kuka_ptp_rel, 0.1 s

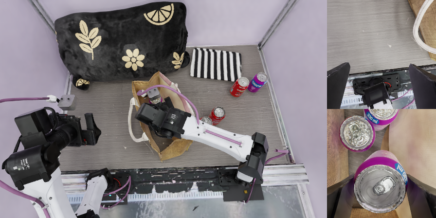R joints 63 107 101 -57 31 33, 253 44 178, 63 11 -77, 34 -93 14, 67. L joints 15 56 87 -85 18 13, 170 307 298, 62 -15 -77, -9 -99 12, 85. Camera -1 36 910, 37 0 -93, -4 -100 -2

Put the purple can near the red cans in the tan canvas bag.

R: PTP_REL {A1 -0.34, A2 0.15, A3 -2.51, A4 2.91, A5 -0.28, A6 -0.51}
R: GRIP(50.1)
L: GRIP(85.6)
